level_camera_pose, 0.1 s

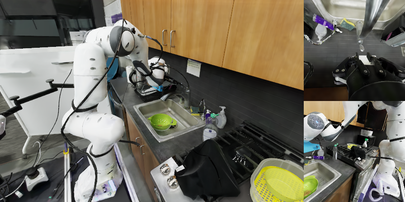R 162 419 1065, 74 53 42, -49 -1 87, 40. Camera 834, -2 48 88, 100 5 0
R541605516574553542451499587040

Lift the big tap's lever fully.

R541606519574551543450500586040
